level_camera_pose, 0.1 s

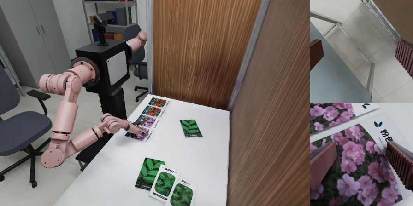R -72 758 772, 51 73 46, 67 0 -74, 62. L 225 450 1386, 28 95 -13, -87 19 -46, 81. Camera 775, 0 56 83, 100 0 0
R482689443551573546567500426062 L556613597528595487413519454081

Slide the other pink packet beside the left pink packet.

R482689444551572546567500426061 L556612597
